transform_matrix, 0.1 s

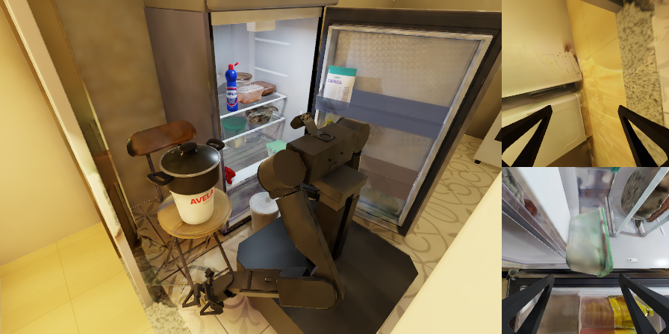R 388 -242 398, 70 -71 1, 0 1 100, 99. L 40 558 298, 32 80 -50, -19 -47 -86, 99. Camera -443 701 1224, 63 -53 -56, -64 -77 0
right matrix: 0.711 -0.001 0.703 0.388 0.703 0.006 -0.711 -0.242 -0.004 1.000 0.005 0.398; gripper: 0.099
left matrix: 0.927 -0.186 0.325 0.040 -0.374 -0.467 0.801 0.558 0.003 -0.864 -0.503 0.298; gripper: 0.099

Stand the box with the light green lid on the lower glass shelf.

right matrix: 0.708 -0.003 0.707 0.402 0.707 0.002 -0.708 -0.254 0.001 1.000 0.003 0.398; gripper: 0.100
left gripper: 0.100
